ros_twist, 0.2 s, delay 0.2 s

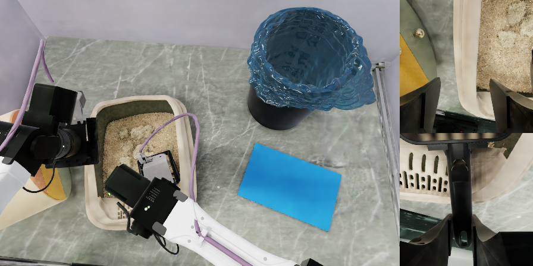R 180 63 100, 12 4 -99, 42 -91 1, 22. L 300 290 149, 31 15 -94, 19 -98 -9, 60. Camera 156 -5 770, 34 3 -94, 8 -100 0

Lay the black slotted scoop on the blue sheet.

right_twist: {linear: {x: -0.005, y: -0.018, z: 0.126}, angular: {x: 0.33, y: -0.58, z: 0.21}}
right_gripper: {position: 0.000}
left_twist: {linear: {x: 0.000, y: 0.000, z: 0.000}, angular: {x: 0.00, y: 0.00, z: 0.00}}
left_gripper: {position: 0.060}
